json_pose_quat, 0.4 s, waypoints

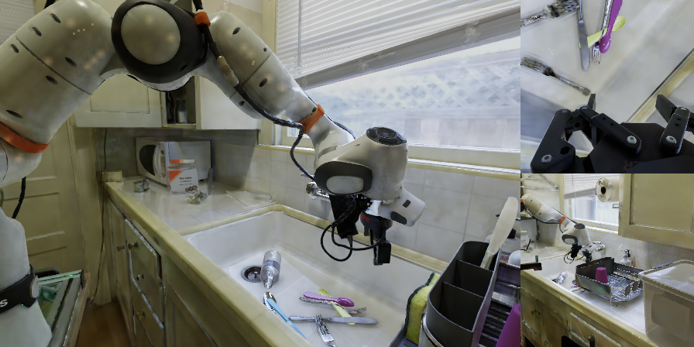R 769 -114 232, 36 28 -89, 47 77 43, 84. Camera 217 -527 556, 45 87 -19, 89 -46 1
{"arm": {"position": [0.769, -0.114, 0.232], "rotation": [0.138, 0.281, 0.931, 0.190], "gripper": 0.084}}

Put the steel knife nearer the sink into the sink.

{"arm": {"position": [0.773, -0.115, 0.232], "rotation": [0.142, 0.280, 0.930, 0.190]}}
